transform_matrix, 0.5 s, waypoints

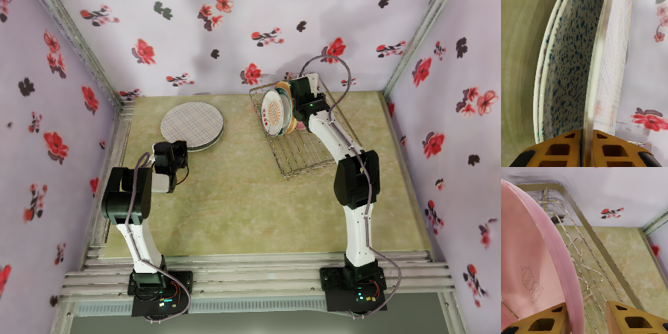R 579 -232 183, 71 -44 -55, -23 -89 40, 22. L 493 264 46, 89 -15 -44, 43 -7 90, 4. Camera -109 6 982, 47 0 -88, -2 -100 -2
right matrix: 0.665 -0.232 0.710 0.579 0.155 -0.887 -0.436 -0.232 0.731 0.400 -0.554 0.183; gripper: 0.022
left matrix: 0.171 0.433 0.885 0.493 0.985 -0.075 -0.153 0.264 0.000 0.898 -0.440 0.046; gripper: 0.004

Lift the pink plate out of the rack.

right matrix: 0.659 -0.207 0.723 0.584 0.173 -0.894 -0.414 -0.229 0.732 0.398 -0.553 0.179; gripper: 0.023
left matrix: 0.171 0.433 0.885 0.493 0.985 -0.075 -0.153 0.264 0.000 0.898 -0.439 0.046; gripper: 0.000
